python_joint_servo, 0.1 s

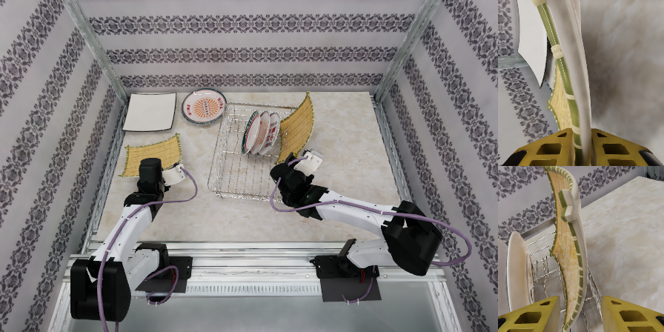R joints 49 76 39 1 60 55, 314 -156 177, 92 -25 -31, -35 -86 -36, 27. L joints -1 57 27 -10 -17 72, 299 335 118, 75 25 -61, -56 -25 -79, 8. Camera -159 6 956, 50 1 -87, 0 -100 -1
right.servo_j([0.857, 1.329, 0.678, 0.012, 1.040, 0.957])
right.gripper.move(0.027)
left.servo_j([-0.020, 0.994, 0.468, -0.167, -0.297, 1.260])
left.gripper.move(0.008)

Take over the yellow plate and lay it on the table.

right.servo_j([0.855, 1.326, 0.677, 0.003, 1.034, 0.959])
right.gripper.move(0.026)
left.servo_j([-0.012, 1.030, 0.433, -0.081, -0.334, 1.231])
left.gripper.move(0.000)
